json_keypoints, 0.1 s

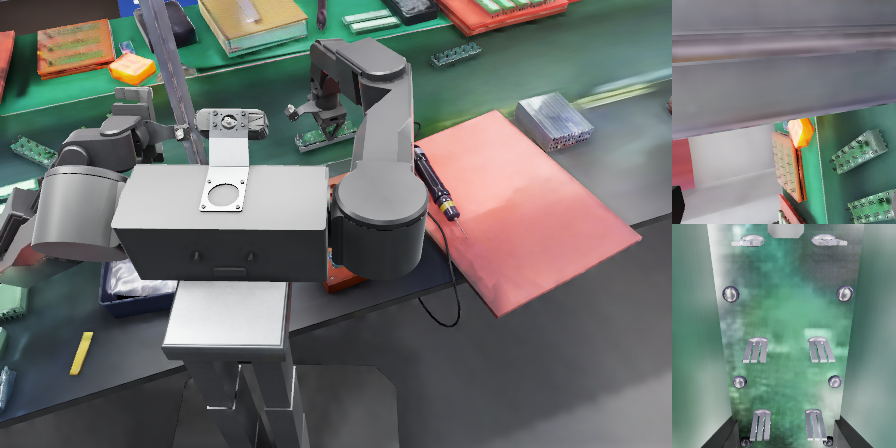R 574 -102 36, -2 0 -100, 91 42 -2, 39. L 364 237 257, 93 -2 -35, -35 -1 -93, 100. Camera -439 -155 928, 62 2 -78, 2 -100 -1
{"right": {"points": [576.3, -101.9, 155.5, 547.4, -114.1, 36.1, 600.4, -89.3, 35.1]}, "left": {"points": [252.0, 239.4, 299.9, 342.9, 236.7, 201.4, 385.4, 237.4, 313.2]}}

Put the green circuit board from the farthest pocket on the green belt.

{"right": {"points": [579.5, -98.9, 154.0, 569.7, -104.5, 34.1, 587.8, -95.9, 33.9]}, "left": {"points": [251.9, 239.4, 299.8, 343.0, 236.7, 201.8, 385.2, 237.4, 312.7]}}
